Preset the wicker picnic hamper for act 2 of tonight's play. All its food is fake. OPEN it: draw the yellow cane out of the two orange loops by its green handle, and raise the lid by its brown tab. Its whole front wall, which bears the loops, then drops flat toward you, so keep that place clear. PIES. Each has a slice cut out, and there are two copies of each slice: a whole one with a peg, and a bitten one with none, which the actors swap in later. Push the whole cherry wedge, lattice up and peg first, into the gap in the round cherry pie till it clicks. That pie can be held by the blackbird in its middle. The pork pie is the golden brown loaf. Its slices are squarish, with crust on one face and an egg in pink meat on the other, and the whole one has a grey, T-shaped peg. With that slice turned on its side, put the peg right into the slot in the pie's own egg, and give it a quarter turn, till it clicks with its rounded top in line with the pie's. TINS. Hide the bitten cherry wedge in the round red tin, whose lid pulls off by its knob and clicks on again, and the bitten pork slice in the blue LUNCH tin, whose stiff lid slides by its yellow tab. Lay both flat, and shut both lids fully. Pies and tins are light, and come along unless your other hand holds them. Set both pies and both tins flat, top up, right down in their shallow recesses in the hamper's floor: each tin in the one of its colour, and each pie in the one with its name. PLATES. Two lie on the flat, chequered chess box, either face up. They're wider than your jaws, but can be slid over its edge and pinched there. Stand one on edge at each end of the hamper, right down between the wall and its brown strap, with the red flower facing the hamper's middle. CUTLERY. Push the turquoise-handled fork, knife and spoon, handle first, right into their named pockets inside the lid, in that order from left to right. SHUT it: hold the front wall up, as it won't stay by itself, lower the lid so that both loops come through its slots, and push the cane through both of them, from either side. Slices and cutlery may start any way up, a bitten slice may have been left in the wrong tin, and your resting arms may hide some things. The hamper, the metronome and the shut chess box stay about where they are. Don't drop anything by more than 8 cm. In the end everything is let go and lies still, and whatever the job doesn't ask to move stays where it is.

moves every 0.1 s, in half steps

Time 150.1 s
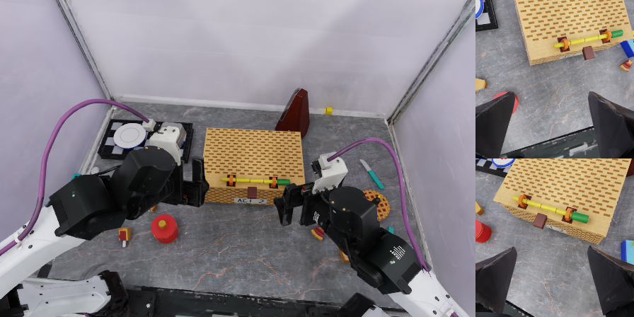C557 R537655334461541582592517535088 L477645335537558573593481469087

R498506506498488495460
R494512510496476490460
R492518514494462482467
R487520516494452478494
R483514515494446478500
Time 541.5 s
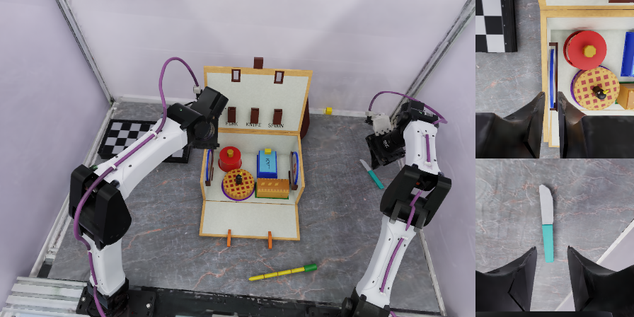C557 R626712389491597524594500534039 L482678385504581558600500494015

R490520498497494503500
R490520498497496503500
R489518495
R489516495
R488512493497498503500
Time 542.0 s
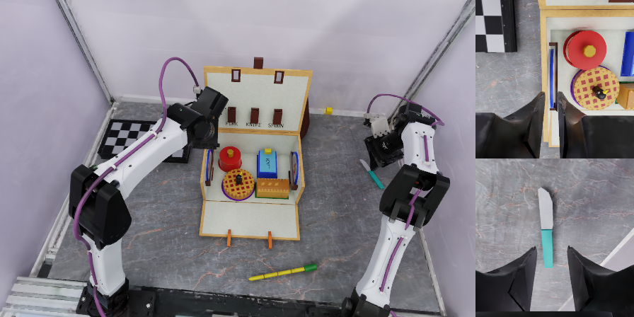C557 R626714389491597524594500535039 L482678385504581558600500494015

R489506495
R490506494
R490502494
R488502493
R490502494
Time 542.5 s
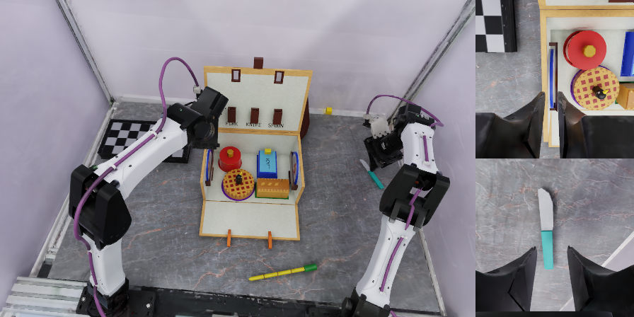C557 R626715389491597524594500535039 L482678385504581558600500494015

R489498495
R492494499
R492494499
R492494499
R494494500
R496494498
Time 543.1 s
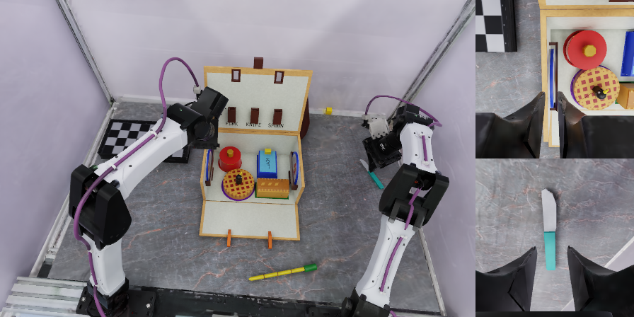C557 R625716389490597523594501535039 L482678385504581558600500494015

R498494499
R500494500
R500494500
R502494501
R502494501
R502494501
R502496501
R502496501
R502496501
R501500503
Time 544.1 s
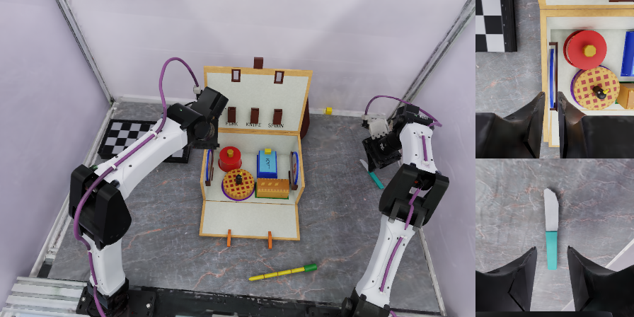C557 R625716389490597522594502535039 L482678385504581558600500494015

R500506504
R499516502
R497524501
R497530501
R500524504
R504518510
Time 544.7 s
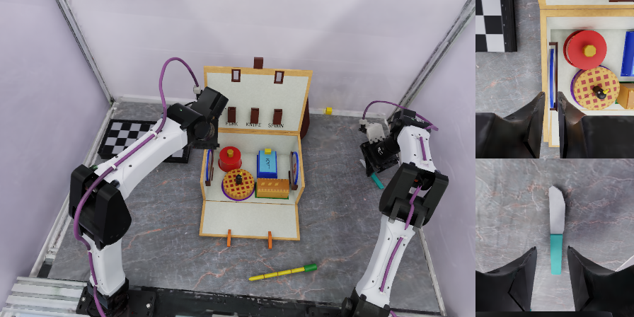C557 R624720387489597520593504535039 L482678385504581558600500494015

R505510513506500496500
R507510514508500497500
R506512511505500498500
R504512510
R506506511
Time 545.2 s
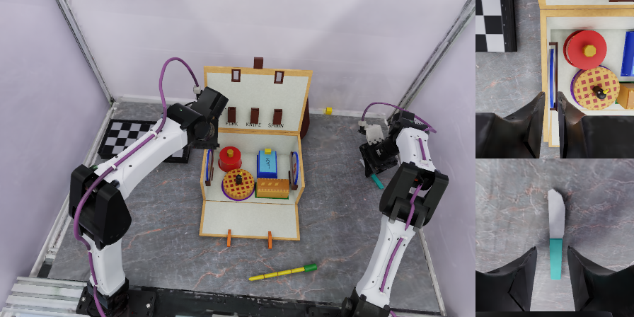C557 R624722387489597521593503535039 L482678385504581558600500494015

R504506510
R505506509
R505506509
R505506509
R503506508
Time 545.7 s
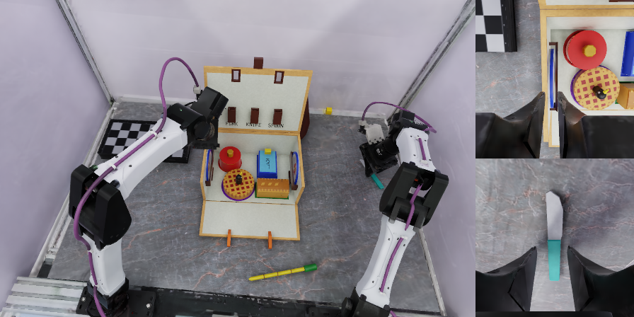C557 R624722388489597522593502536039 L482678385504581558600500494015

R502506505
R503506503
R502508501
R500508500
R501508498
R501506498
R501506498
R501506498
R501506498
R501506498
R499506497
R501508498
R501510498
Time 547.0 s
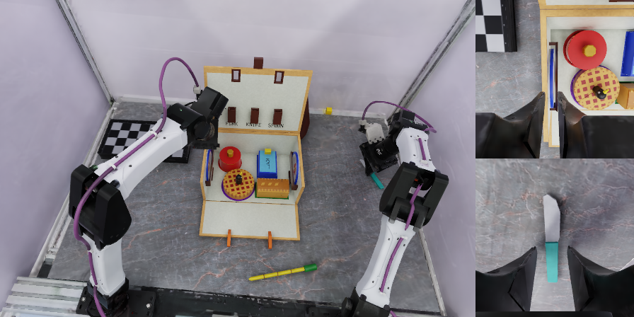C557 R624722389490597523593502536039 L482678385504581558600500494015

R501508498
R500506500
hold
hold
hold
R502500501500500500461
